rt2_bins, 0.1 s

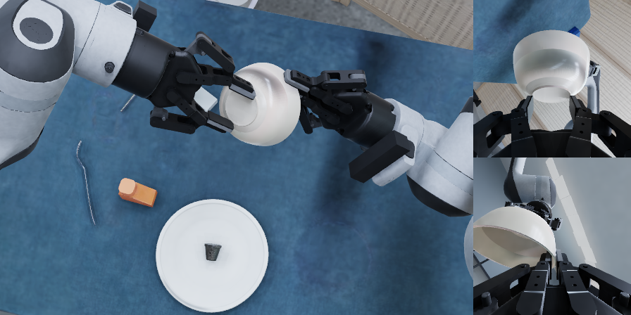R 571 2 359, -5 86 51, 45 -44 78, 5. L 505 70 382, 3 -88 -47, 70 -32 64, 46. Camera 233 -22 1090, 28 9 -96, 30 -95 0

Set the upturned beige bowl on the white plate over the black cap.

0 128 128 125 134 141 128 255 130 127 130 135 142 127 238
